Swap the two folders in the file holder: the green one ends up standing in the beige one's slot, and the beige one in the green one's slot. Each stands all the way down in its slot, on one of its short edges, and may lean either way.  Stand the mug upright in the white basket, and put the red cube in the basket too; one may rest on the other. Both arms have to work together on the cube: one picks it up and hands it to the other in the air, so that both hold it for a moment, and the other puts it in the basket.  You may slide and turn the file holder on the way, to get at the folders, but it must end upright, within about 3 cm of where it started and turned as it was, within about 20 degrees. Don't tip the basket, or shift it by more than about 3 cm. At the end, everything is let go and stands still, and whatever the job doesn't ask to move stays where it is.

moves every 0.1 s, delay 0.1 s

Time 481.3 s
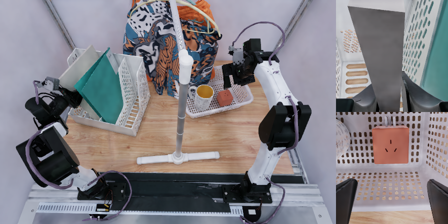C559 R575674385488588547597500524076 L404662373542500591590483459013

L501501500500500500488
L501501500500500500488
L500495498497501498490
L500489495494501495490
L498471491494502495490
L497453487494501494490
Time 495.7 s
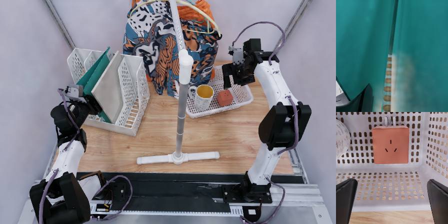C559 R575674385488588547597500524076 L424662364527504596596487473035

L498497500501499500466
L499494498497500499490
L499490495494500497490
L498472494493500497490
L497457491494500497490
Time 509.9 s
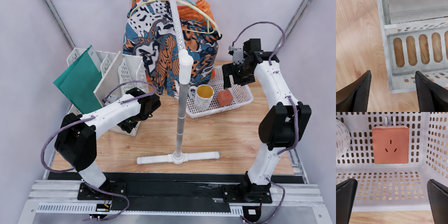C559 R575674385488588547597500524076 L448686341435571527538499593045

L495495500499497502500
L495496500499497502500
L496498499
L497499499
hold
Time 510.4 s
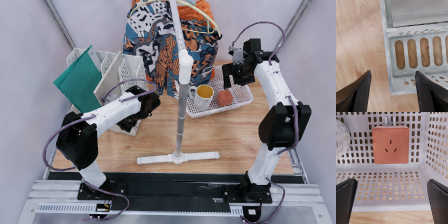C559 R575674385488588547597500524076 L447685341433570524535501594045

hold
hold
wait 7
L497514503502500500500
L493529504503499499500
L493529503
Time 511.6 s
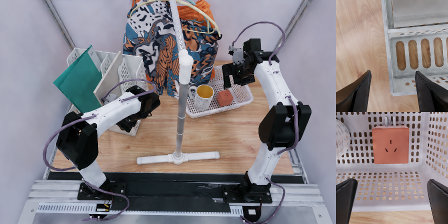C559 R575674385488588547597500524076 L447686341433570524534500594045

L493527500
L497521502
L496518499499502501500
L494515496498502503500
L494510496497502503500
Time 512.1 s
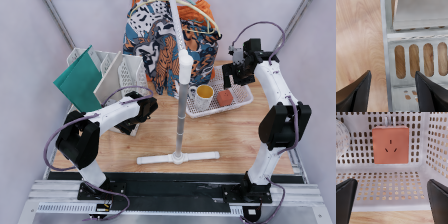C559 R575674385488588547597500524076 L445693342433571524532498595045

L495509495497502503500
L495508495497502503500
L495507495497502503500
L495507495497502503500
L495507494497502503500
L496506495498502502460
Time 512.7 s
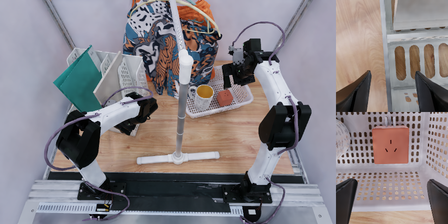C559 R575674385488588547597500524076 L445695342433570524532498595045

L497503498499502501460
L499501500500501501467
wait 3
L496490501500503503497
L493480502500505506497
L492477502500512505497
L491475502499519504497
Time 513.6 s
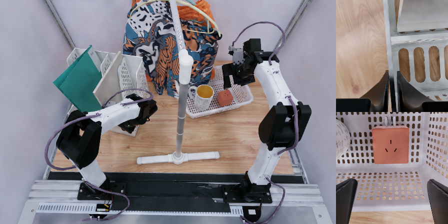C559 R575674385488588547597500524076 L444696341432569524533500594004

L490477500498526504497
L492481498498530503497
L493485499499532502497
L493488502499533500497
L488489502499533500497
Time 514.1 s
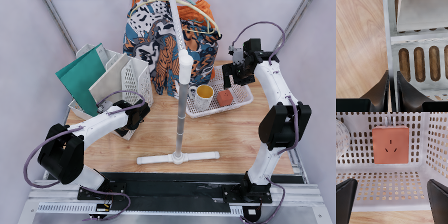C559 R575674385488588547597500524076 L438693337438570536554505584004

L485489502500532499497
L483490503500531498497
L483491504501530498497
L485491508502531497497
L488491510503532497497
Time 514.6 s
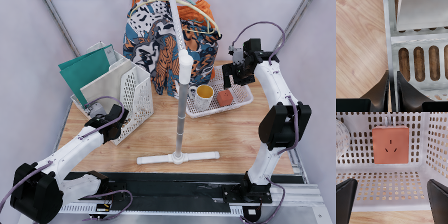C559 R575674385488588547597500524076 L426692334449571550574506567004

L484488513504533498497
L481486516506534499497
L482485518507533499497
L481483520509531501497
L480481522510529502497
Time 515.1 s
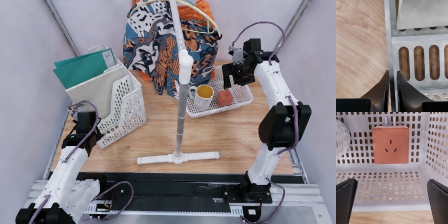C559 R575674385488588547597500524076 L411693331461572557585505552004

L490481523511526502497
L486479524511523504497
L480477524512521506497
L484477525512519506497
L476475525512518507497
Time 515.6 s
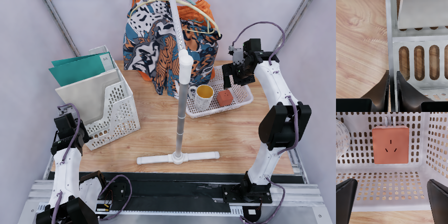C559 R575674385488588547597500524076 L400694330469573561591504542004

L471472526512517509498
L475471526512516509498
L468467525512514511498
L460464524511512513498
L457463522511510514498
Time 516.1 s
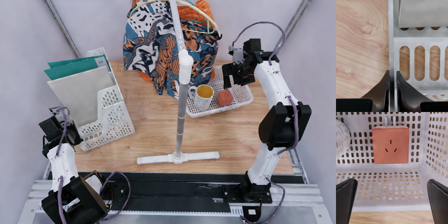C559 R575674385488588547597500524076 L392696330475574563593500536003

L462464523511507513498
L470464521512505513498
L477468520511502511498
L481472519511500509498
L487481517509499505498
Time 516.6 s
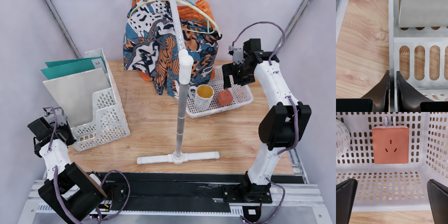C559 R575674385488588547597500524076 L387696331479574564595500532003

L492491515507498502498
L493494514507498501498
L495497513506498501498
L495497513506498501498
L495497513506498501498
L495497512506498501498
L494497512506498501498
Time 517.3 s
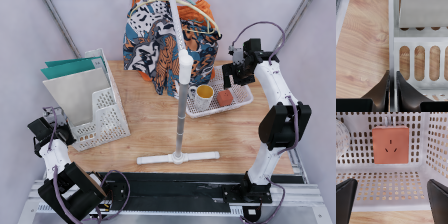C559 R575674385488588547597500524076 L387696331478574564595500532003

L495497511506498501534
L495497512506498501534
L496496512506499500528
L497489513507500501500
L498487512507501501500
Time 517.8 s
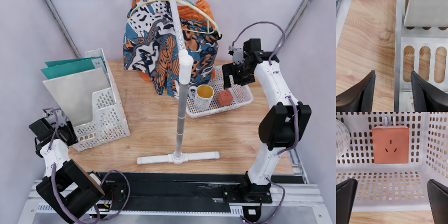C559 R575674385488588547597500524076 L385698331476574562593501536036

L500489510505502501500
L502491507504502500500
L510486494501503498500
L516480482499504496500
L520477474497504495500
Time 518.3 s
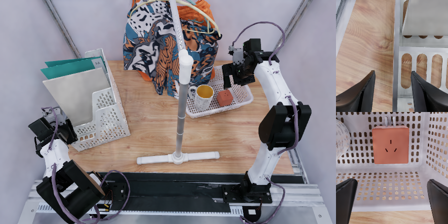C559 R575674385488588547597500524076 L386696332476572566594499535036

L517472471496503497500
L515472470496503498500
L509473474497501500500
L504473478498500501500
L503484485
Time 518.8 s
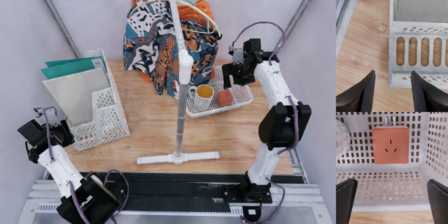C559 R575674385488588547597500524076 L389683325475569568594498535036

L503494490497502499500
L504501492496503499500
L503502493497502499500
L502501494497502500500
L502501495497502500500
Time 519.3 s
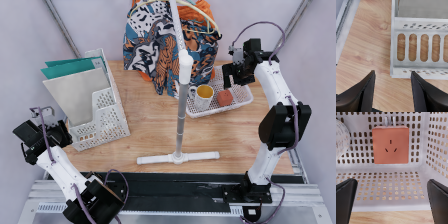C559 R575674385488588547597500524076 L389680323475569568593498535036

L501500496
L500499497
L499499499
L500500500
hold
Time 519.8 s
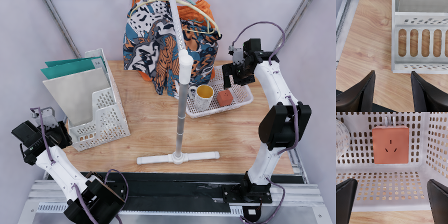C559 R575674385488588547597500524076 L389680322476571567594500534036

hold
hold
hold
hold
hold
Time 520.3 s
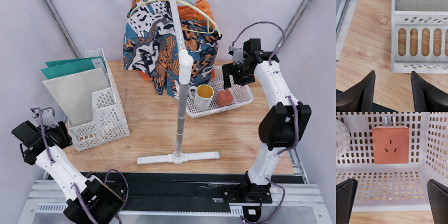C559 R575674385488588547597500524076 L389680322477571566594499534036

hold
hold
hold
hold
hold
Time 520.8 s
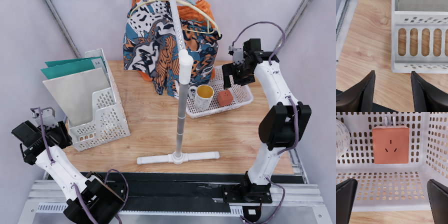C559 R575674385488588547597500524076 L389680322477571566594499534036

hold
hold
hold
